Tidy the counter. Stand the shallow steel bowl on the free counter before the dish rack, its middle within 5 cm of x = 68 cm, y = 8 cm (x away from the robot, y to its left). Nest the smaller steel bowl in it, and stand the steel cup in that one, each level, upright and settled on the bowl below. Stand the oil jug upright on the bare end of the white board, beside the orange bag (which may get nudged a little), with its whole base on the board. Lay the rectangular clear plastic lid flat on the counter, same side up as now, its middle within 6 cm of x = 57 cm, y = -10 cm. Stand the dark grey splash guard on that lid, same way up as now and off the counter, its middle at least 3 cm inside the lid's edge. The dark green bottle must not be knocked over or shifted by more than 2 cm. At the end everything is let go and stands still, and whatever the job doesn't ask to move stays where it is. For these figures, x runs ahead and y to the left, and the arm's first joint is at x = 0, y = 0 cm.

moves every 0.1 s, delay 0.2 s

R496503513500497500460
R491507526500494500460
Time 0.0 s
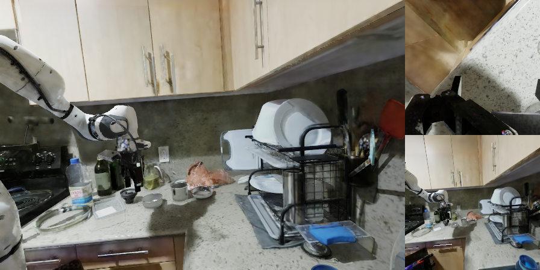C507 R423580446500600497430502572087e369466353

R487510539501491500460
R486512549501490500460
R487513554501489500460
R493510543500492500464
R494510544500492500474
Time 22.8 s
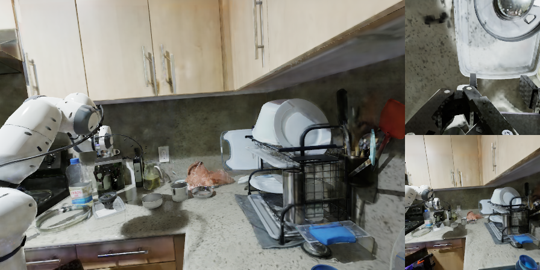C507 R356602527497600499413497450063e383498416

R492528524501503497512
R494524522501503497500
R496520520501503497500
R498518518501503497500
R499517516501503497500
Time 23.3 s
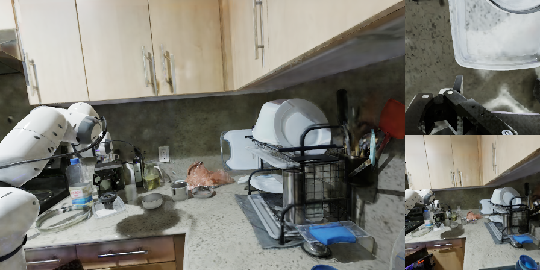C507 R352610532497600499414497450084e380506422

R499516515501503497500
R499516514501503497500
R499516514501503497500
R500515512502503497500
R502513511502503497500
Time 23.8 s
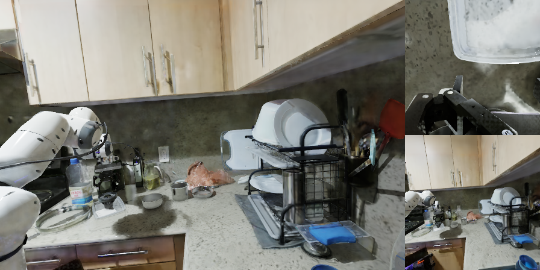C507 R350612535497600499414497450084e379510424

R503511509502503497500
R503509509502503497500
R503508509502503497500
R503508508502503497500
R502508507501502498500
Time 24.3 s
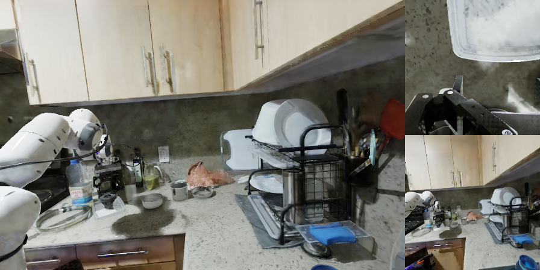C507 R350613536498600499413498450084e378512425

R501507505
R500504504
R500501503
R500499501
R500498500
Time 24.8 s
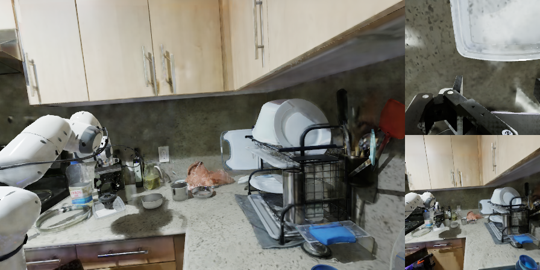C507 R350616538500600500412500452084e378514426

R500498499
hold
R500499498
R500499498
R500499498
R500499498
R500499498
R500509497
R500519496
R500526495
R500529497
R500525498
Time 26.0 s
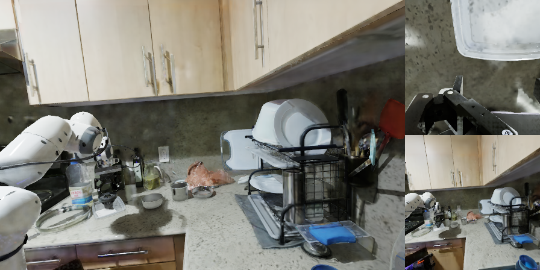C507 R350618537500600499412500452084e378515427

R500518499
R501510496
R503505493
R505502487501498500500
R508500482501497500500
